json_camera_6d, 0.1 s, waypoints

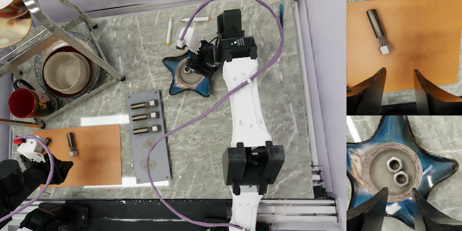R 82 -170 660, -55 -14 83, 32 -95 5, 40. L -362 152 647, 20 -46 87, 98 2 -21, 45. Camera 707, -14 -10 -98
{"right": {"position": [0.082, -0.170, 0.660], "rotation": [-0.775, -0.290, -0.561, 0.317, -0.947, 0.052], "gripper": 0.040}, "left": {"position": [-0.362, 0.152, 0.647], "rotation": [-0.077, -0.889, -0.452, 0.976, 0.024, -0.215], "gripper": 0.045}}

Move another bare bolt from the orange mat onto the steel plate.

{"right": {"position": [0.082, -0.170, 0.660], "rotation": [-0.777, -0.286, -0.561, 0.314, -0.948, 0.049], "gripper": 0.039}, "left": {"position": [-0.449, 0.198, 0.668], "rotation": [-0.508, -0.787, -0.350, 0.855, -0.511, -0.092], "gripper": 0.045}}
